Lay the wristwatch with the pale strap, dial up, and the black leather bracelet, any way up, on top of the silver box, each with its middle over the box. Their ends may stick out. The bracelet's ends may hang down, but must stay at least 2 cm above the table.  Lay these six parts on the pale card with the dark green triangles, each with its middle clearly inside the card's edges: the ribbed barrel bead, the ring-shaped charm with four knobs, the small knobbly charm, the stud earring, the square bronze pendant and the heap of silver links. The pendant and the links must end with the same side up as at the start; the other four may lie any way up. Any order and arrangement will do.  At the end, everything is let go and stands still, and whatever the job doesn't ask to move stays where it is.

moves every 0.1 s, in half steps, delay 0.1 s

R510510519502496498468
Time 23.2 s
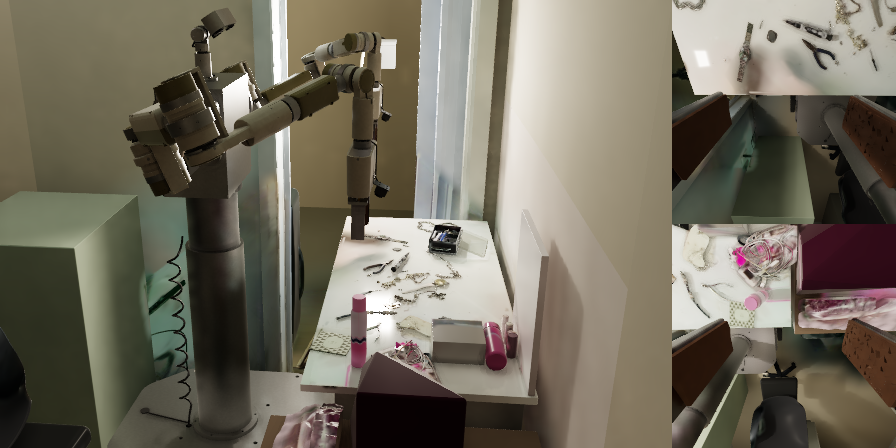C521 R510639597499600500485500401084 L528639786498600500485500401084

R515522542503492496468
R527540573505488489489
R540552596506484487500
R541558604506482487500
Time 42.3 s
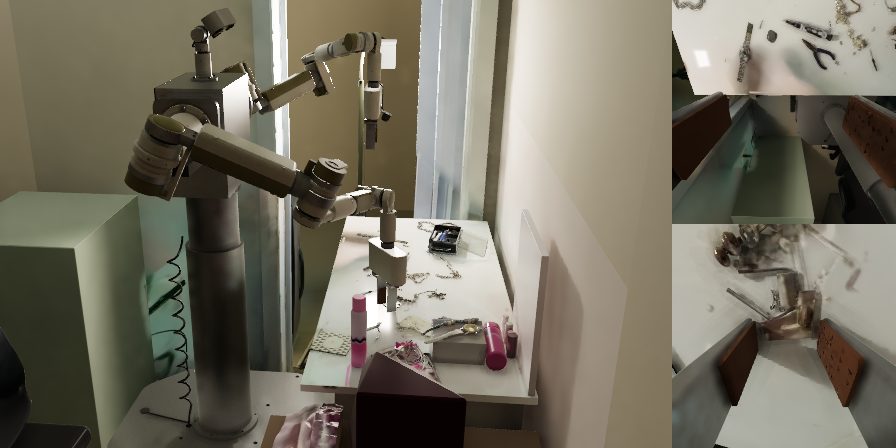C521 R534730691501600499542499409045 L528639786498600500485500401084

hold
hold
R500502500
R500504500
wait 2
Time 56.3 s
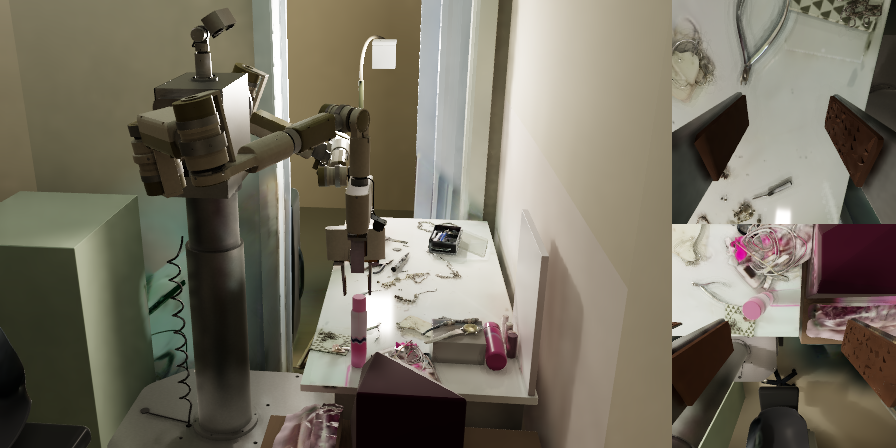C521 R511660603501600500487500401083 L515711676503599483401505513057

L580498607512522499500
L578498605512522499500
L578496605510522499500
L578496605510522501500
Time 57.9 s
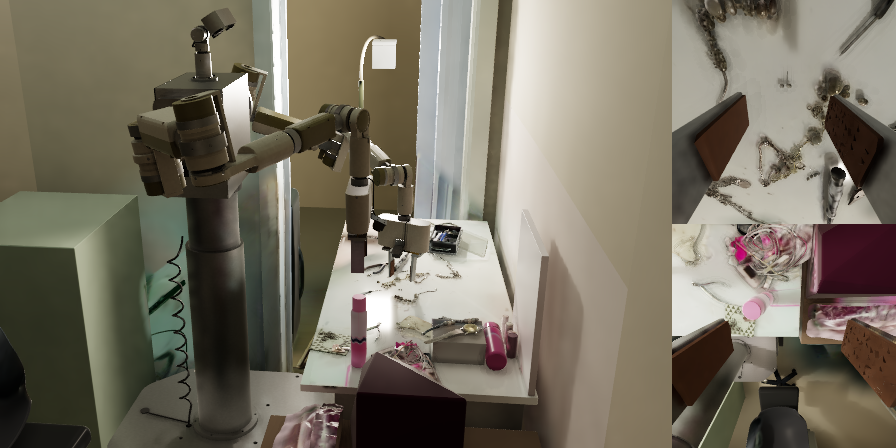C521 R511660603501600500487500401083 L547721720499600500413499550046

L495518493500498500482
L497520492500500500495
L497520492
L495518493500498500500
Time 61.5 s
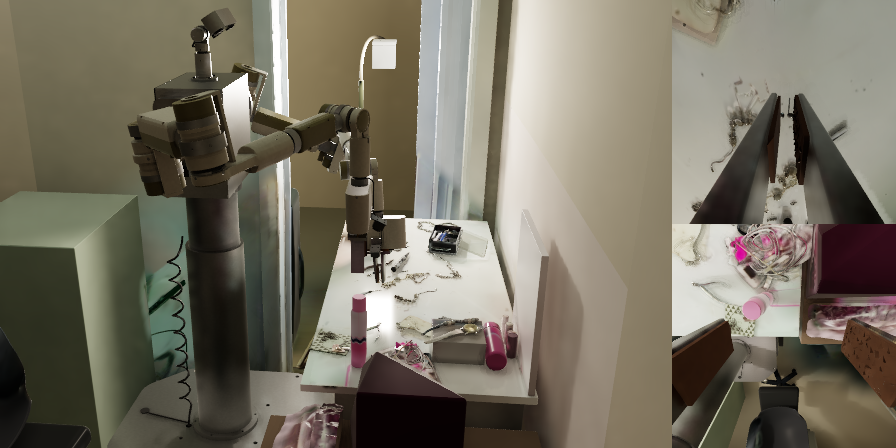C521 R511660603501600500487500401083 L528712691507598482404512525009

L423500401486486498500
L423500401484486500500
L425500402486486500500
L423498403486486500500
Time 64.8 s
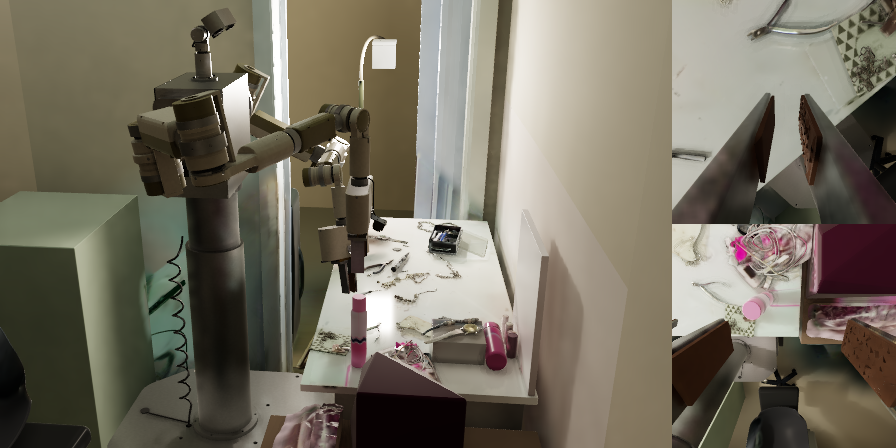C521 R511660603501600500487500401083 L510711679509597476427490432017

L565498617508456513500
L567498619510456513500
L567498617509456511500
L565496617507456509500
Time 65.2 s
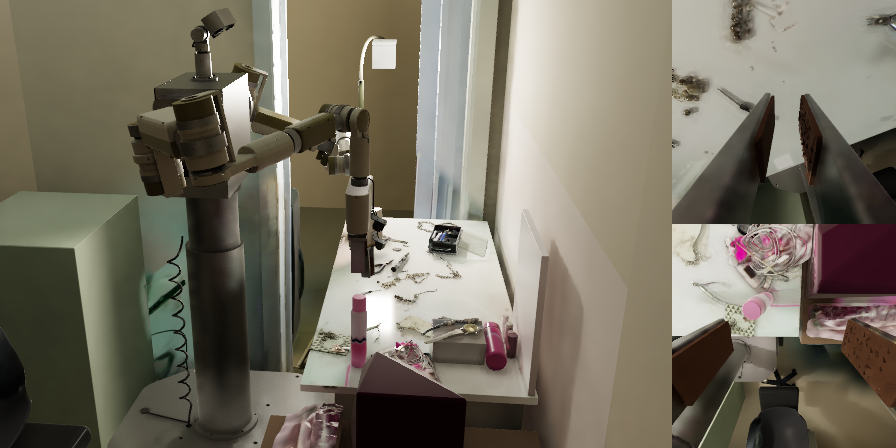C521 R511660603501600500487500401083 L523711704506599485455489411017

L563496615509456509500
L565498617511454509500
L565498615509454507500
L565502615509456507500
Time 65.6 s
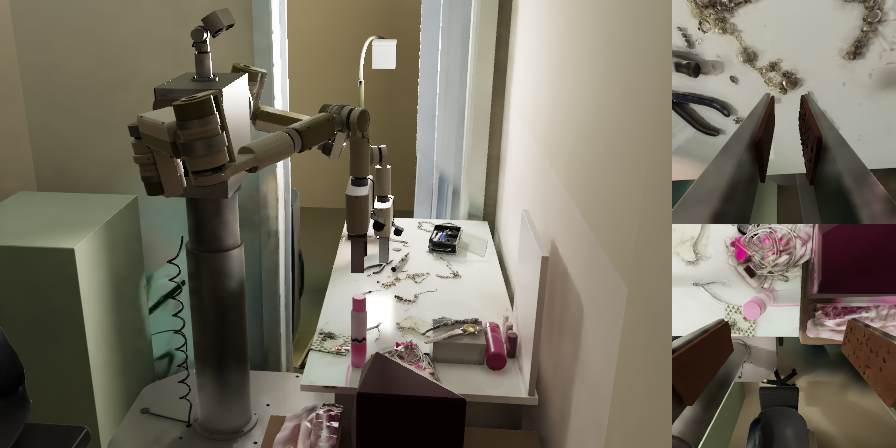C521 R511660603501600500487500401083 L536710729502600493488494401017

L564506613511456507500
L553534574506472503500
L543560535502488500500
L524550517
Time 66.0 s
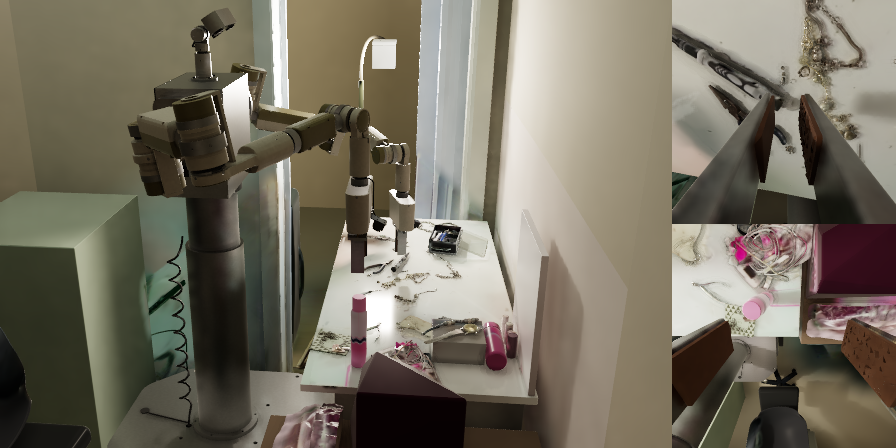C521 R511660603501600500487500401083 L550715749500600500515500401017

L511530505
L504514501
hold
hold
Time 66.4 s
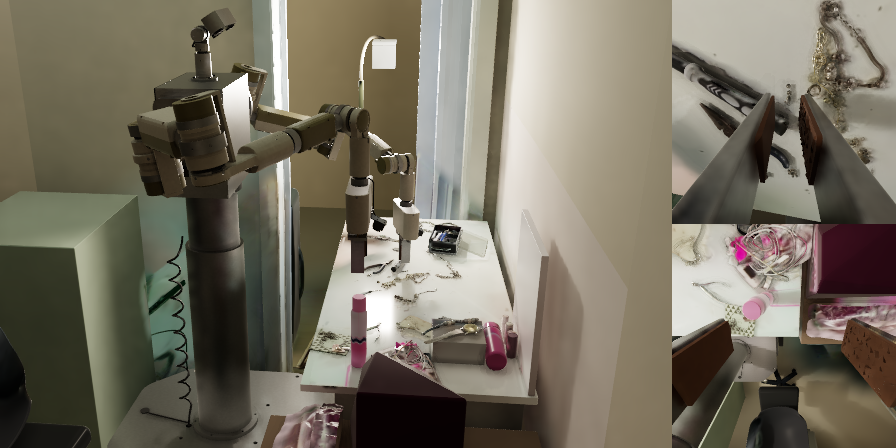C521 R511660603501600500487500401083 L552721750500600500516500401017

hold
L508520499500496500494
L516540500500492500494
L514538502500494502500
L510530501500496502500
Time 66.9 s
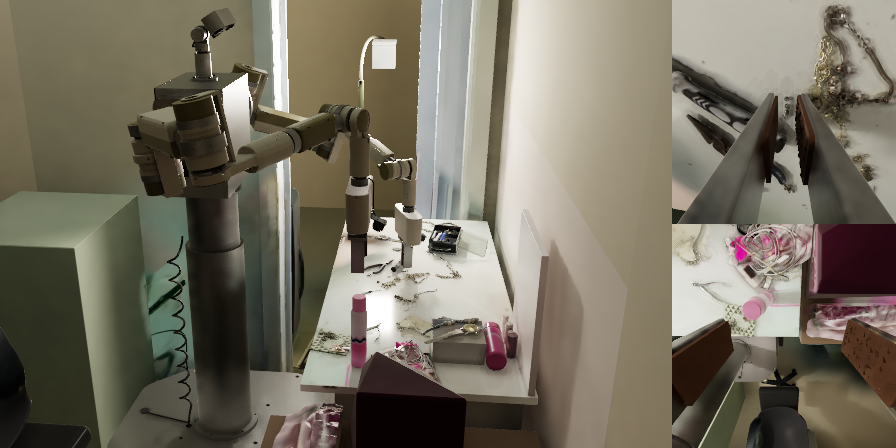C521 R511660603501600500487500401083 L554726750500600500519500402012

L506518499
L502510500
L502504502
hold
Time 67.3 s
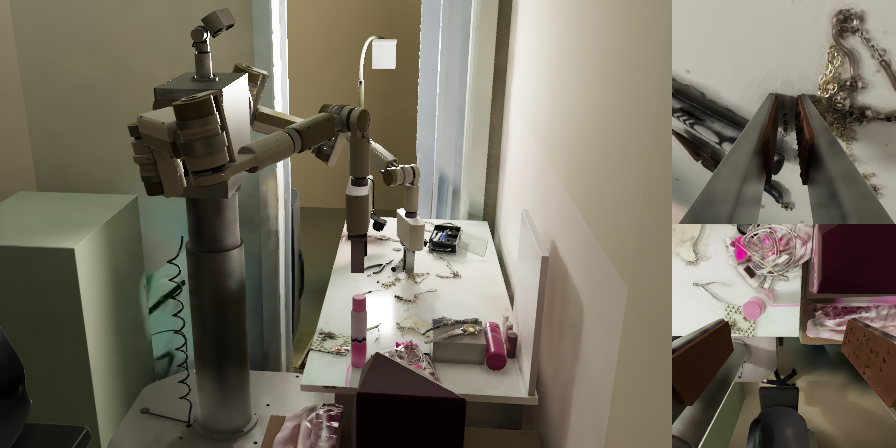C521 R511660603501600500487500401083 L555730751499600500521500402012

hold
hold
L500502500
L500504500
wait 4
L500498500500500500488
L500498500500500500488
hold
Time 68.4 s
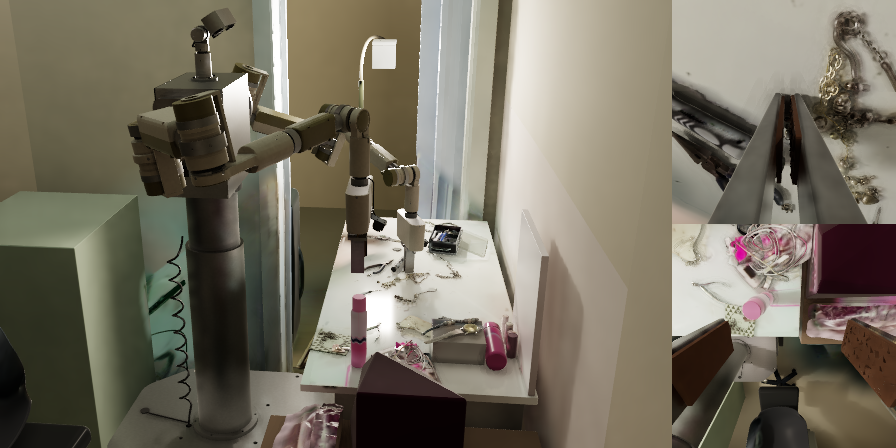C521 R511660603501600500487500401083 L556730751499600500521500402003

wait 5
L500476500500504498508
L500452498498508498500
L489426477492528497500
L476404455487546494500
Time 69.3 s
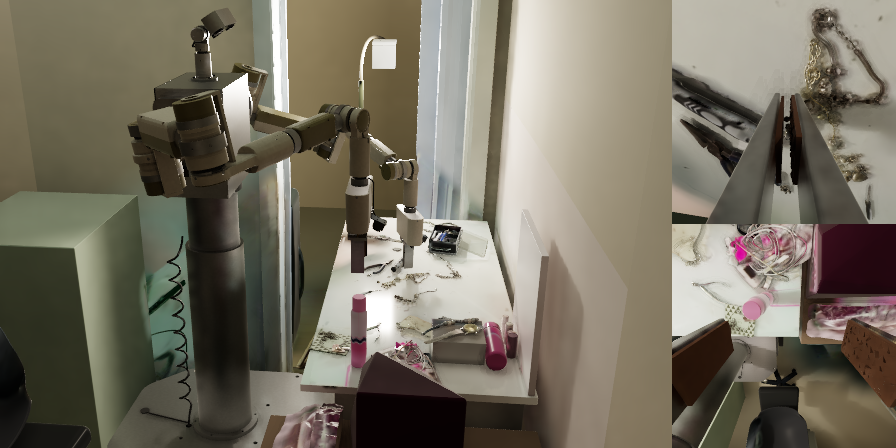C521 R511660603501600500487500401083 L554723748500600498513498401004

L460438424487548494500
L447476398487546494500
L440494389487542492500
L436498387489540491500
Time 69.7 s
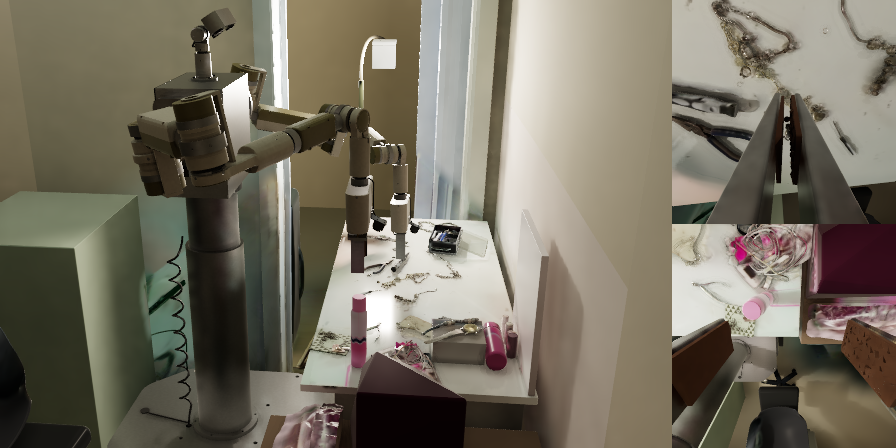C521 R511660603501600500487500401083 L546712732503599488478489403004

L436500387491542491500
L437500385489542489500
L435500385489540489500
L434500387491540489500
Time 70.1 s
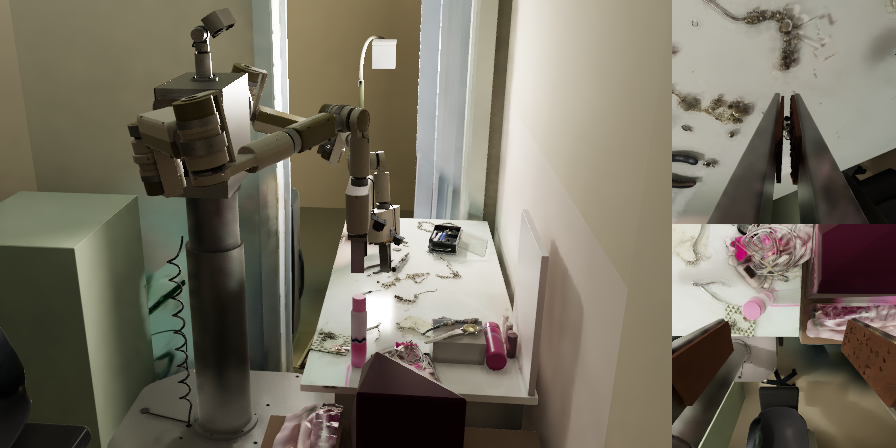C521 R511660603501600500487500401083 L533712707505597478448484416004

L435500385490542487500
L435500385490540487500
L435500385490538485500
L431500384490540483500
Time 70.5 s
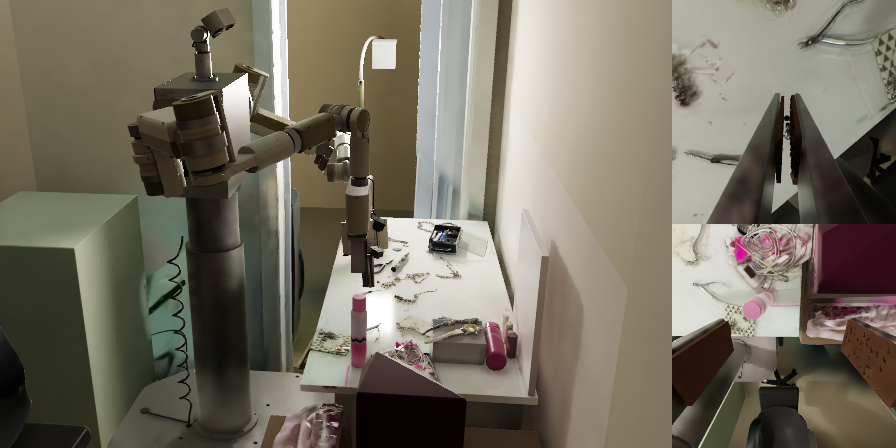C521 R511660603501600500487500401083 L520712682507595469423486438004

L433500385492540483500
L433500385492538483500
L431498384492538483500
L433498385492538481500
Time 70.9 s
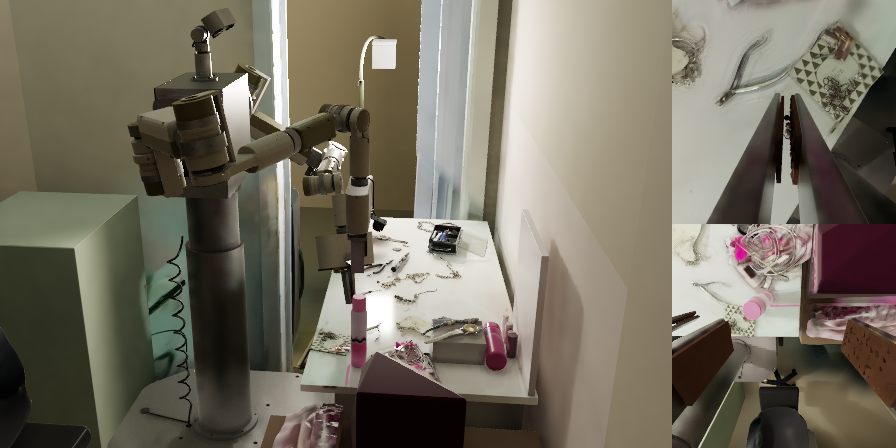C521 R511660603501600500487500401083 L506712658510591460407495465004

L436510389491538479500
L434524391491538479500
L453548431495522489500
L478568472
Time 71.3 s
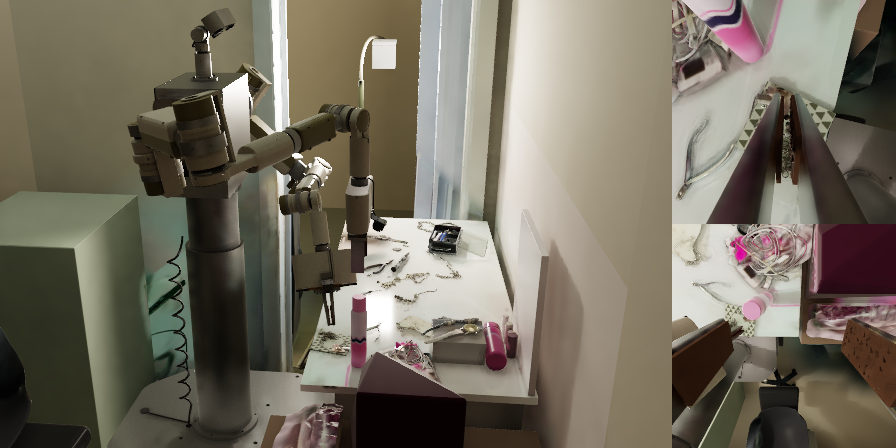C521 R511660603501600500487500401083 L494715634511587451401508492004

L491552491
L494530499
L498512498
hold
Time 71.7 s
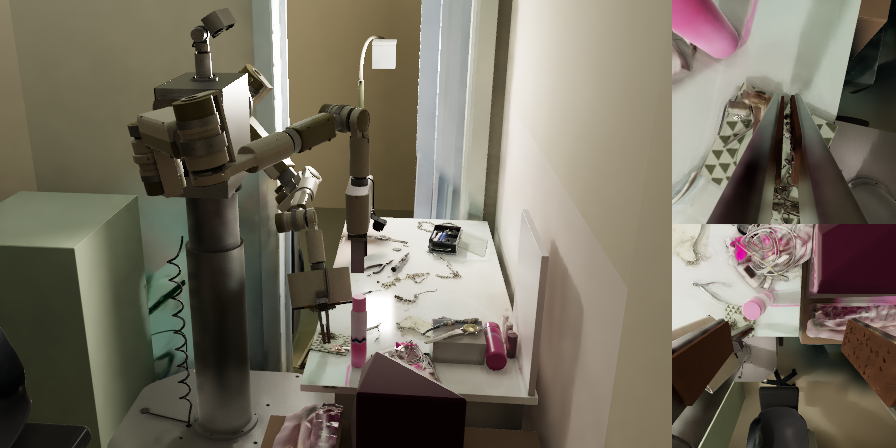C521 R511660603501600500487500401083 L493725633511587452401509492004

hold
hold
hold
L500500500500500500514
L502500500500500500508
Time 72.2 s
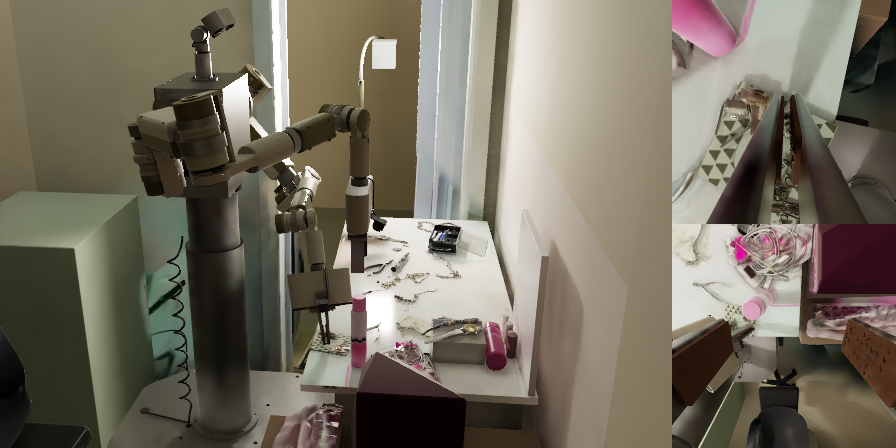C521 R511660603501600500487500401083 L492725633511587452401508492008

hold
hold
hold
hold
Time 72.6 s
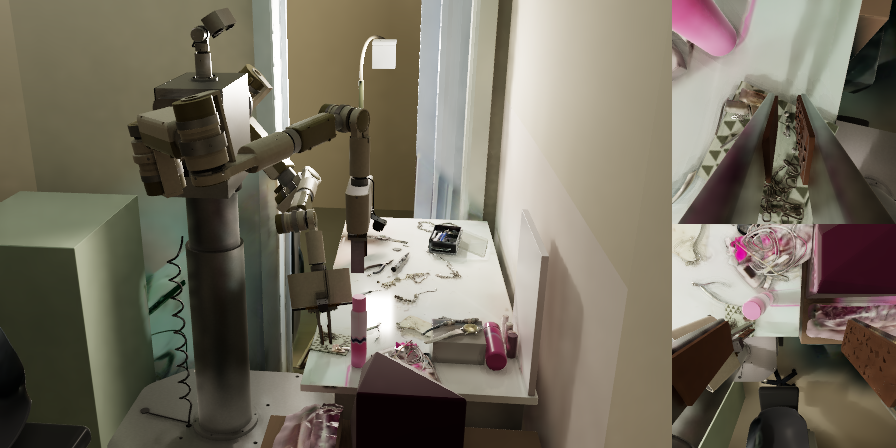C521 R511660603501600500487500401083 L492726633511587452401508492012

L500478502502502500500
L500454502
L512436533504512500500
L522428566508520499500
L540458598508518499500
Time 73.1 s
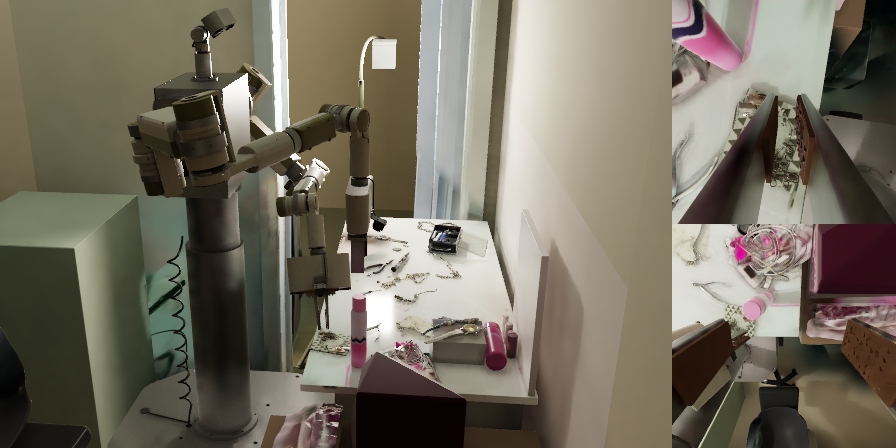C521 R511660603501600500487500401083 L492714637507588453400508500012

L545488615506516499500
L547498623506514499500
L547498623508516501500
L546498625508516501500
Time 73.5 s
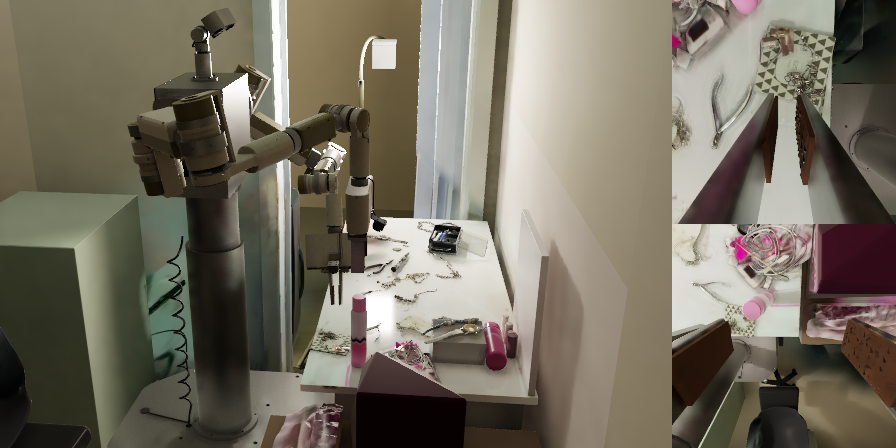C521 R511660603501600500487500401083 L500711661501590457401508515012

L545498623506516499500
L544498624504516501500
L544498624506514501500
L546498625506514501500
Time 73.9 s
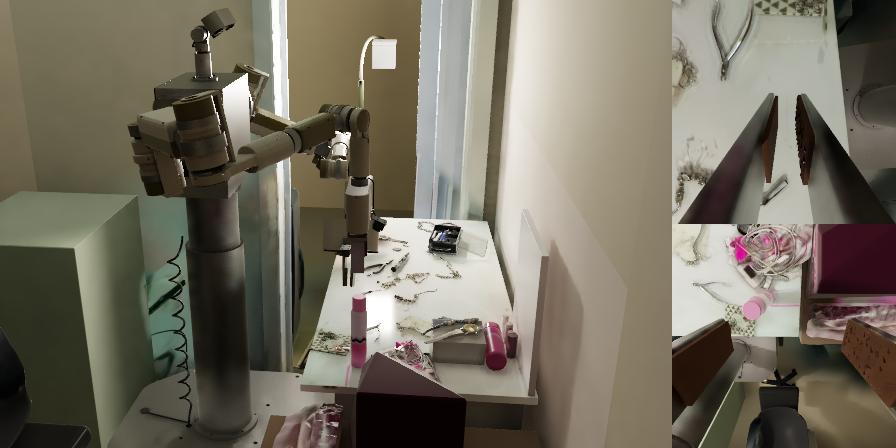C521 R511660603501600500487500401083 L509710687495592461404506529012

L544496624504516501500
L545496623504514501500
L544498624504514503500
L544498624504516503500
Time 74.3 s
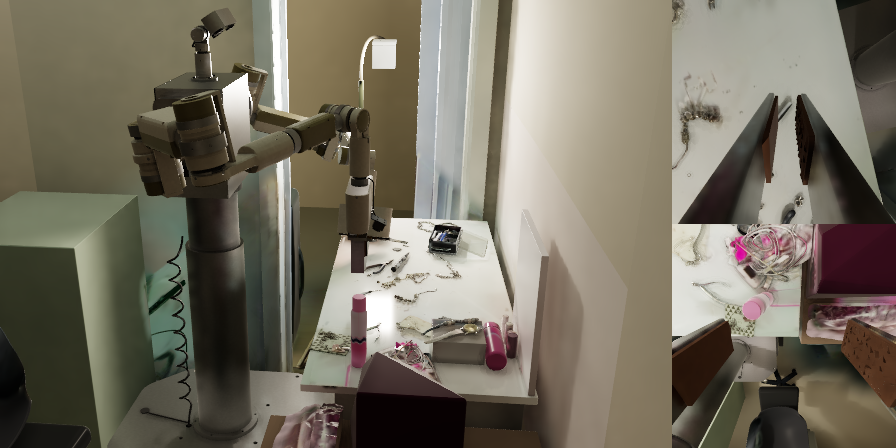C521 R511660603501600500487500401083 L517710713488593466409504542012

L543496622504516501500
L541502620504516501500
L539508620502516504500
L518534564502508502500
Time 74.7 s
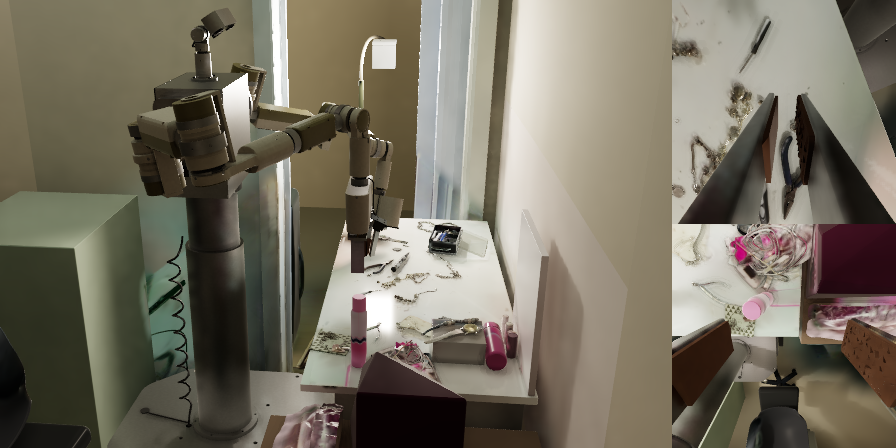C521 R511660603501600500487500401083 L525710739482594470417501555012

L499560510
L487548492
L491528493
L496512497
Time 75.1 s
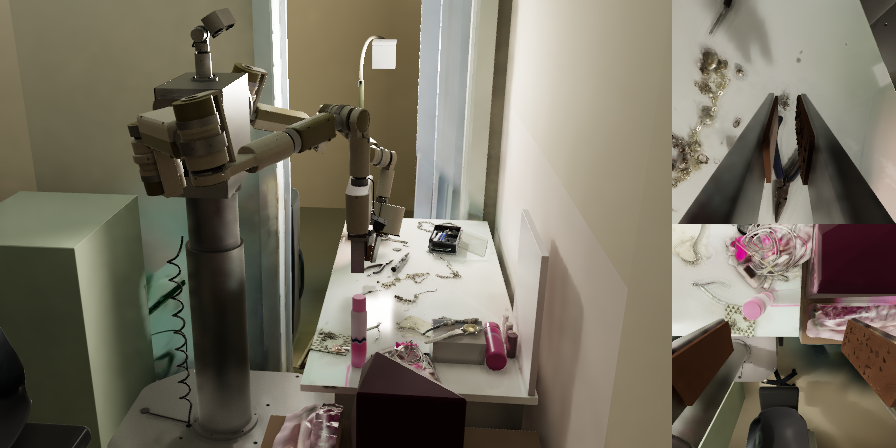C521 R511660603501600500487500401083 L526719744481594472417500556012

hold
hold
hold
L497522494500500502511
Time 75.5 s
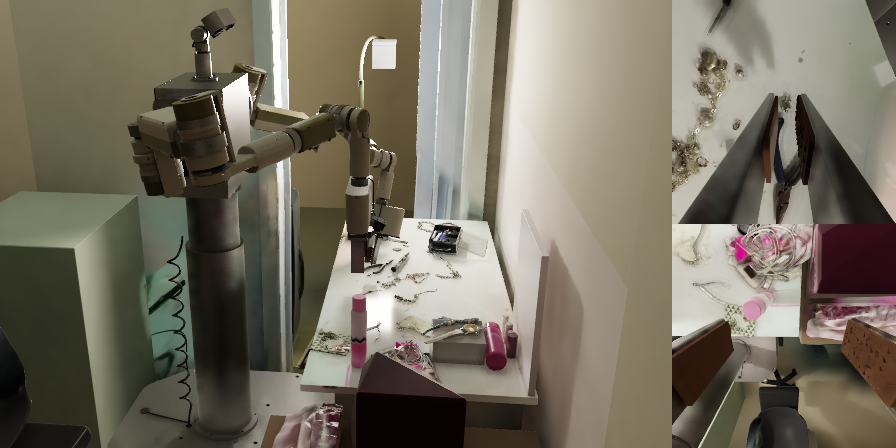C521 R511660603501600500487500401083 L526720744481594472417500556012

L495542489500500502511
L493538489
L493530491
L495518495
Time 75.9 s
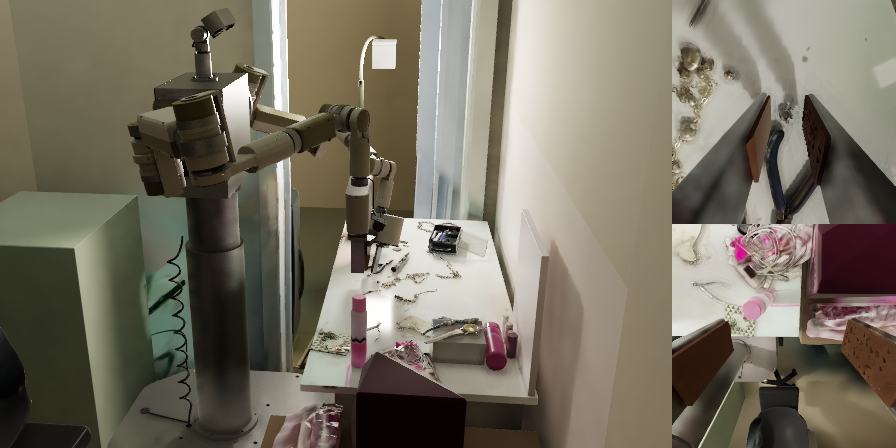C521 R511660603501600500487500401083 L525726742480594472417499556023

L496510497
L498504498
hold
hold
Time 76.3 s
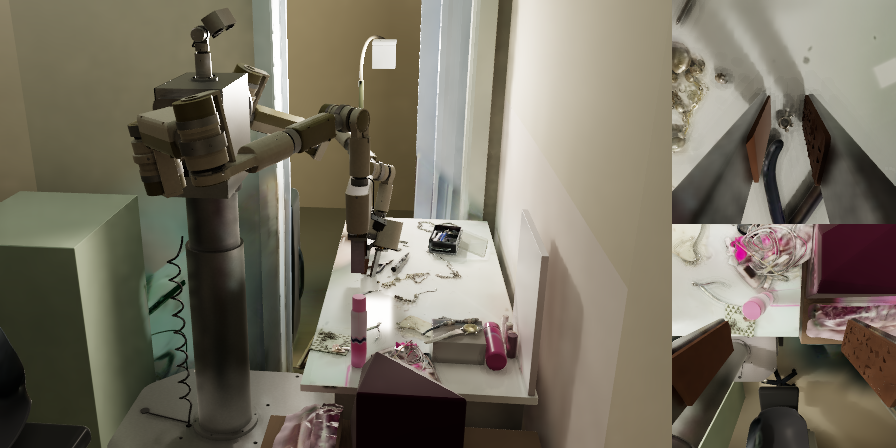C521 R511660603501600500487500401083 L524729742480594472417499556023

hold
L500502500
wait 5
L500500500500500500485
L500498500500500500485
hold
hold
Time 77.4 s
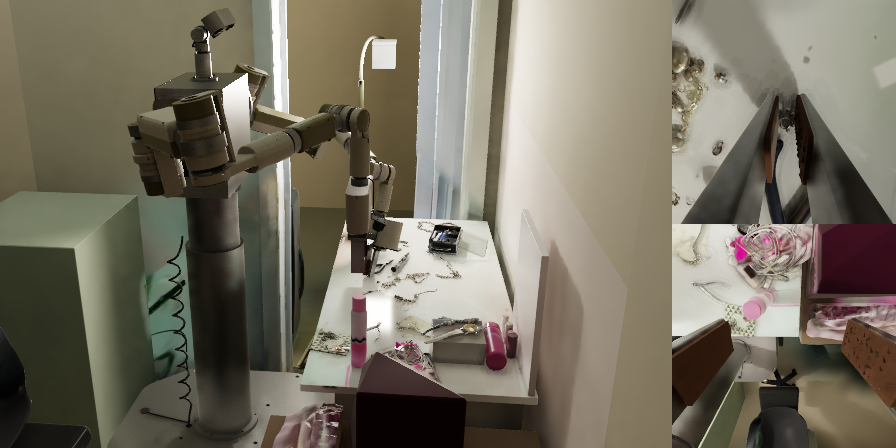C521 R511660603501600500487500401083 L524729742480594472417499556011

hold
L500500500500500500505
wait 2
L500478500500496500507
L500456500500494500500
L497428472502478498500
L494410452504460498500
L483442415502462498500
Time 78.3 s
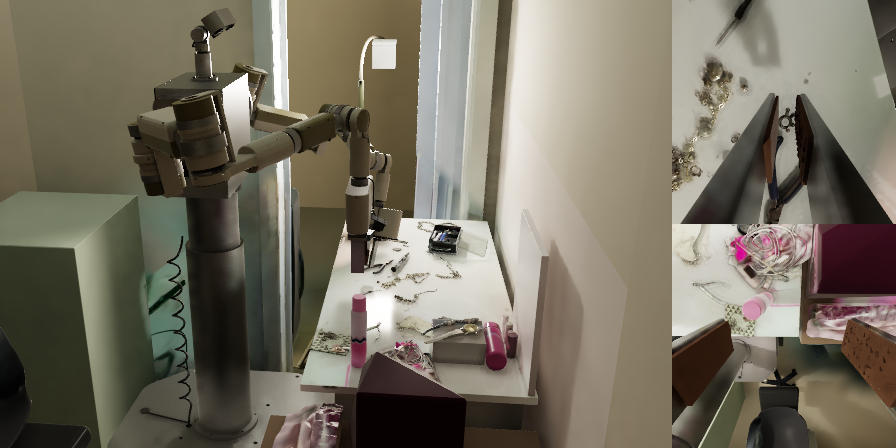C521 R511660603501600500487500401083 L524717738484594471410498543011

L480478388500464500500
L473492376498468500500
L473498376498468500500
L470500375498468500500
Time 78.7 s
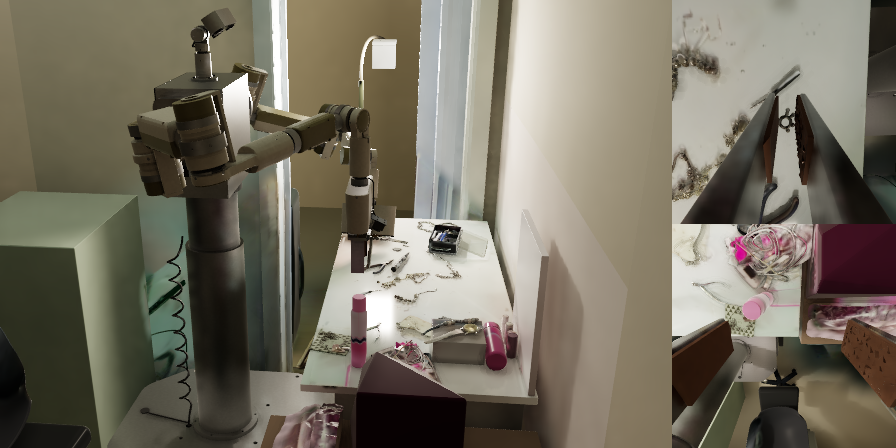C521 R511660603501600500487500401083 L520712715494595468401499515011

L470500375498468500500
L470498375496468502500
L470498375496468502500
L470498375496468500500
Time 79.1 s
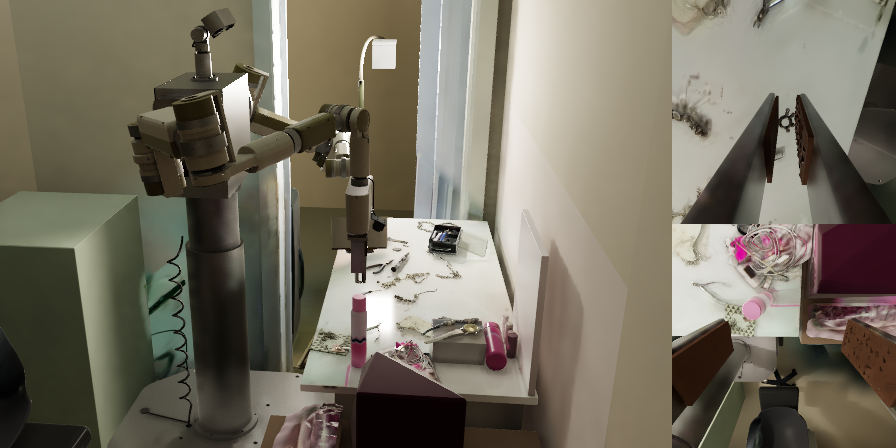C521 R511660603501600500487500401083 L515712689502594466401498487011

L468498373494468501500
L468500375494468503500
L468500375494468503500
L469518383492470501500
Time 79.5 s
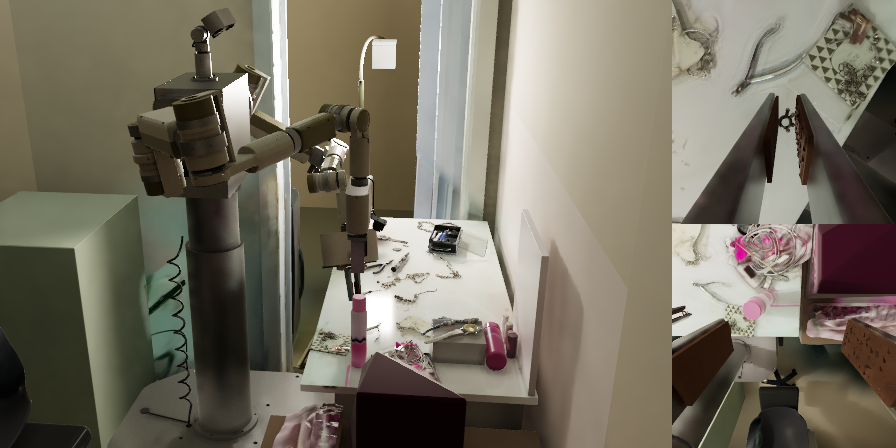C521 R511660603501600500487500401083 L510712662511593464408496461011

L472538391492470501500
L480556436496484502500
L485564474
L496550497
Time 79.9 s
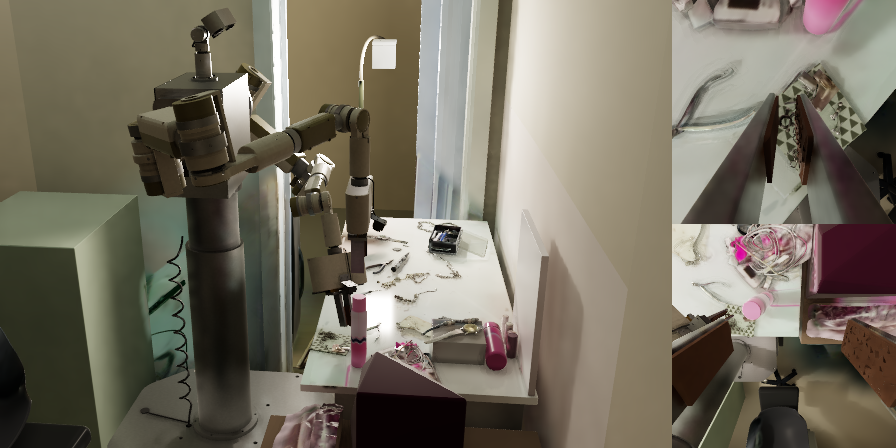C521 R511660603501600500487500401083 L506721644516591462415493448011

L496528500
L498512500
hold
hold
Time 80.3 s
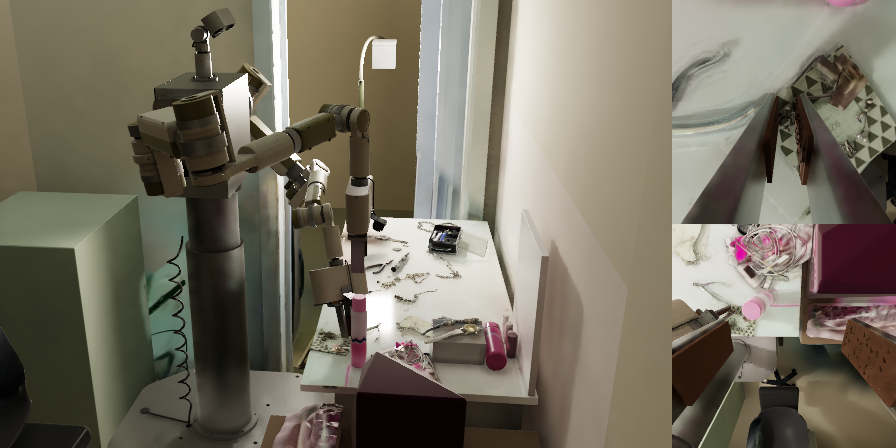C521 R511660603501600500487500401083 L506727644516592463416493447011

hold
L500500498500500500514
L500500500500500500509
hold
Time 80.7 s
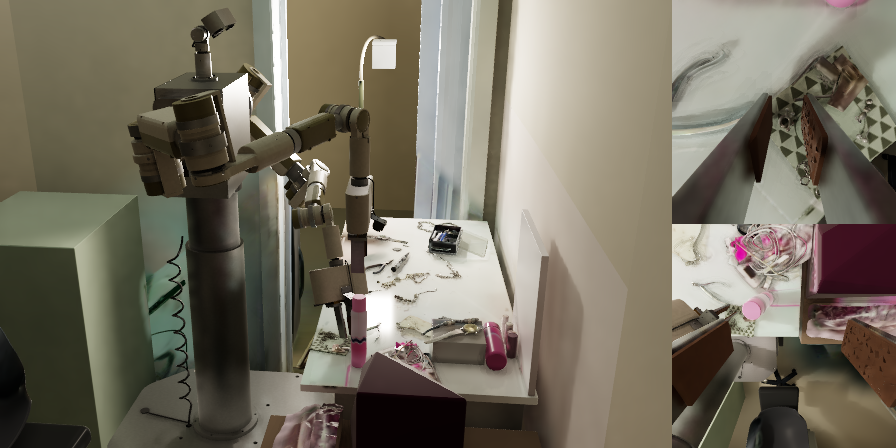C521 R511660603501600500487500401083 L506727644516592463416493447021

hold
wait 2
L500478500502508500500
L500458500506514497500
L505444509511534493500
